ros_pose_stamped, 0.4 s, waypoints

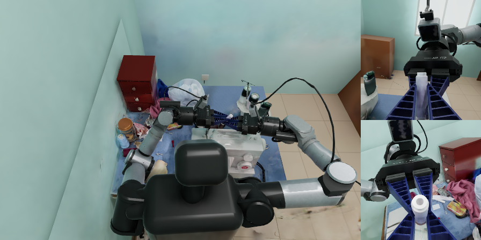R 355 -186 373, 32 94 -10, 91 -33 -23, 17. L 356 -198 398, -11 -99 5, -98 11 16, 17. Camera -159 40 1179, 55 -2 -83, -6 -100 -1
right_pose: {position: {x: 0.3548, y: -0.1863, z: 0.3725}, orientation: {x: -0.649, y: -0.357, z: -0.496, w: 0.453}}
right_gripper: {position: 0.0170}
left_pose: {position: {x: 0.3559, y: -0.1982, z: 0.3981}, orientation: {x: 0.500, y: -0.474, z: 0.440, w: 0.576}}
left_gripper: {position: 0.0166}

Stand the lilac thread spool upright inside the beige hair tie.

right_pose: {position: {x: 0.3559, y: -0.1869, z: 0.3737}, orientation: {x: -0.650, y: -0.356, z: -0.495, w: 0.453}}
right_gripper: {position: 0.0000}
left_pose: {position: {x: 0.3592, y: -0.1740, z: 0.3979}, orientation: {x: 0.498, y: -0.476, z: 0.440, w: 0.576}}
left_gripper: {position: 0.0319}
